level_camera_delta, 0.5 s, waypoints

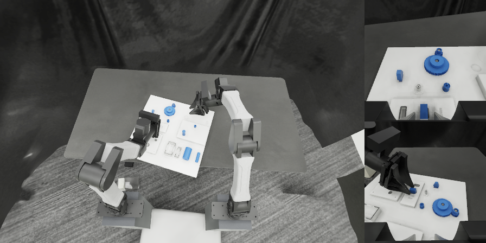R 56 855 541, -92 39 2, 2 1 100, 30. L -128 932 489, 28 47 84, 95 0 -32, 30. Camera 961, 1 87 49, 100 -1 0

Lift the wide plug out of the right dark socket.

R500500500500500500501 L501499501501500500498
